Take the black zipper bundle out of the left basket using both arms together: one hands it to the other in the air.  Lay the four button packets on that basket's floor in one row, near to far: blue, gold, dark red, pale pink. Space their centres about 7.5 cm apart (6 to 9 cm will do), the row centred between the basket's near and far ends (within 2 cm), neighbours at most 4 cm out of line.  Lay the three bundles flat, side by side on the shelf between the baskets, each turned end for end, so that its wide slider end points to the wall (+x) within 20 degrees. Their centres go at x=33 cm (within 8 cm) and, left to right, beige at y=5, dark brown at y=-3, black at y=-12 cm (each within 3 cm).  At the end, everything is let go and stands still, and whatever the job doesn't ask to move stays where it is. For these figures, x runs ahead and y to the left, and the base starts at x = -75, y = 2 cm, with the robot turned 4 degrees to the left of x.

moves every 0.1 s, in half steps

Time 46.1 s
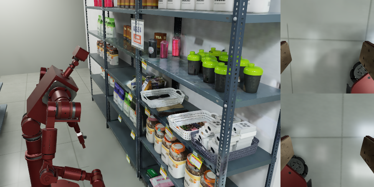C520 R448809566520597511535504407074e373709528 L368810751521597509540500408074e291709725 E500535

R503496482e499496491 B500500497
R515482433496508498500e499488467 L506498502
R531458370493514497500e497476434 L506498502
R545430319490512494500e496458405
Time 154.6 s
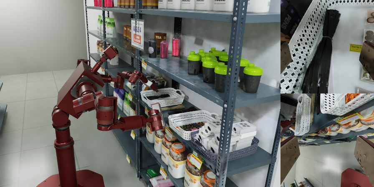C520 R531667601522550584521582446060e458623497 L531676762550566555560519423074e457650779 E490551

L501512506496502503483
L502522512493502507483
L502524514493502507495
L500524512493502507500
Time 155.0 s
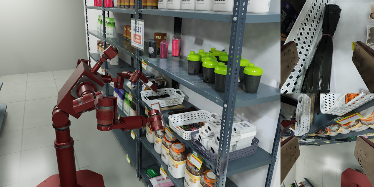C520 R531667601522550584521582446060e458623497 L532680764549570552558518421058e456651781 E490551

L500524512493502509500
L502524512493502507500
L502526512493502507500
L500526512493502507500
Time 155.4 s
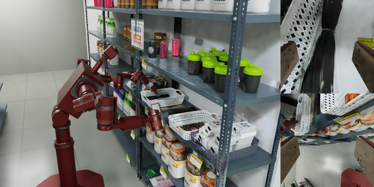C520 R531667601522550584521582446060e458623497 L532685767545576547556517419058e455652784 E490551

L500524512493502507500
L500526512493502507500
L500522512493502505500
L501522508
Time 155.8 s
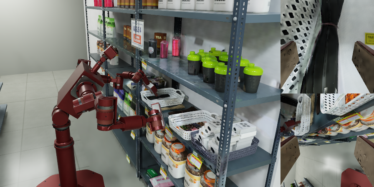C520 R531667601522550584521582446060e458623497 L532691769542580543554516417058e453654787 E490551

L499526506498500504500
L499528506
L499528506
L499528506499500504500
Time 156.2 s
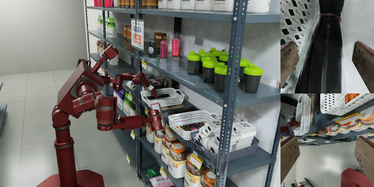C520 R531667601522550584521582446060e458623497 L532696771541581542553516417058e452656787 E490551

L499524504
L500512502500500500460
L500502500500500500460
L500500500500500500460
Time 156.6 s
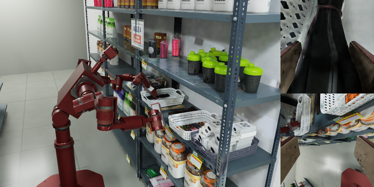C520 R531667601522550584521582446060e458623497 L532699771540582541553516417047e452657787 E490551

L500500500500500500460
L500500500500500500460
L503464490503500494490
L506430483505500489490
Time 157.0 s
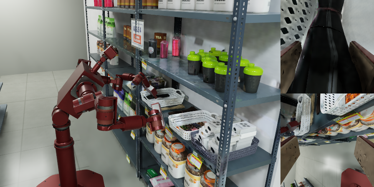C520 R531667601522550584521582446060e459623497 L532694770542580543554516417047e452656787 E490551

L513420473508504481490
L516422468509506477490
L517424464511508473490
L517426462514510471490
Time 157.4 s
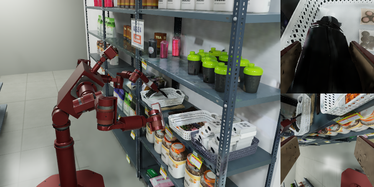C520 R531667601522550584521582446060e459623497 L536677763558568546552513416047e455651785 E490551

L512430453509516475490
L509434445505520478490
L504438434503524480490
L499440427500526482490
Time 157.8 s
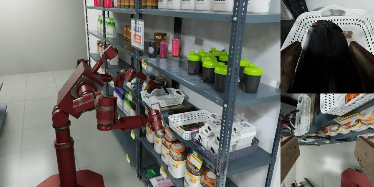C520 R531667601522550584521582446060e459623497 L537663750574555538540508409047e456648784 E490551

L499442427500528484490
L499442425500528484490
L499444431500526484490
L498448435500526486490
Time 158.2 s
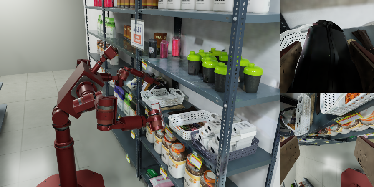C520 R531667601522550584521582446060e459623497 L537651734587545521521504402047e456645784 E490551

L499470464499514492490
L501492492
hold
hold
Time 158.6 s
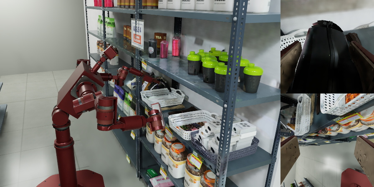C520 R531667601522550584521582446060e459623497 L537649731589543517517504402047e457644783 E490551

hold
hold
L498506484502506502490e501502496
L493520441503522508490e501506490
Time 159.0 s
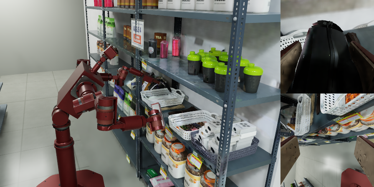C520 R531667601522550584521582446060e459623497 L537649728589544513513505401047e457645782 E490551

L484534387504544513490e503514480
L466540342506562515490e503520474
L441540311504574515490e502522466
L415530294501582510490e503524462
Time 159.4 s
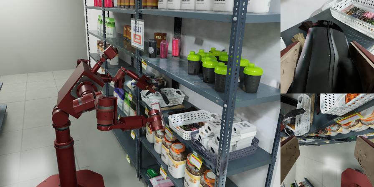C520 R531667601522550584521582446060e459623497 L527657692580553472463508408047e457649776 E490551

L393514295496584503490e501526462
L377494309490582499490e499526462
L374478337486572496490e499522462
L383468372485558494490e498518467
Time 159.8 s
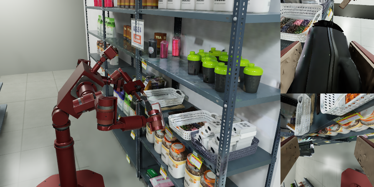C520 R531667601522550584521582446060e459623497 L501655653552548429418505443047e457654769 E490551

L409468410485544494490e497514475
L446478449490526497490e498510486
L480492483496508499490e499502494
L496498498
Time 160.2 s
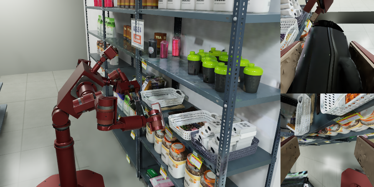C520 R531667601522550584521582446060e459623497 L490651643540542418409504458047e457655766 E490551

hold
hold
hold
hold
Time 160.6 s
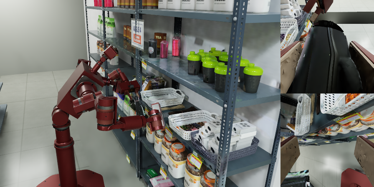C520 R531667601522550584521582446060e459624497 L490651643540542418409504458047e457655766 E490551

R495496505500496498500e502506500
R483488522503486492500e508524501
R468478542508474487500e518548504
R453468554510464481500e527570509
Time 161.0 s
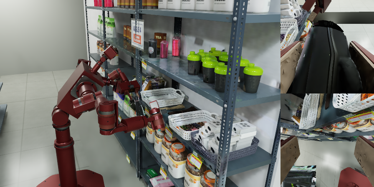C520 R526663607513545588534581453060e462631498 L490651643540542418409504458047e457655766 E490551

R442460559513456473500e532588518
R436450562517450464500e543600530
R433454554515450458500e547608544
R434456544516450454500e551610559
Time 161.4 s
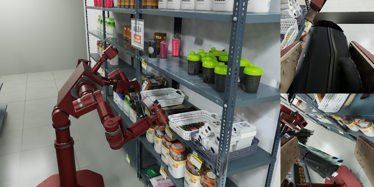C520 R511653619490535593569570482060e470652506 L490651643540542418409504458047e457655766 E490551

R437458536518452452500e553608575
R444462527519456448500e553602589
R457472521517462448500e550590599
R468478516516468452500e547576607
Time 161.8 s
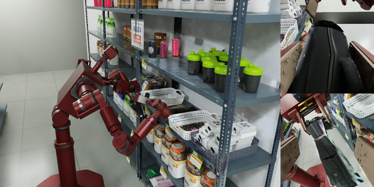C520 R500647624473531591592537515060e481673525 L490651643540542418409504458047e457655766 E490551

R474482513516472456500e541564608
R483488510513478459500e535550603
R487492508512484467500e527536592
R491494507511488475500e519526577
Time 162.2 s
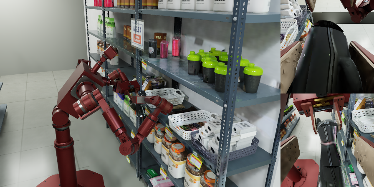C520 R496644626468530590595508532060e488683545 L490651643540542418409504458047e457655766 E490551

R495496505506492483500e515516558
R498498504503496490500e508506535
Re502502512
hold
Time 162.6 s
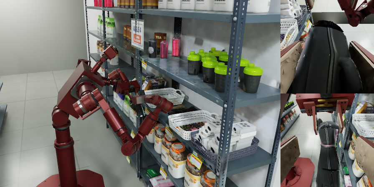C520 R496644627467530589594500534060e489685552 L490651643540542418409504458047e457655765 E490551

hold
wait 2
L504486486
L507474473
L508466467
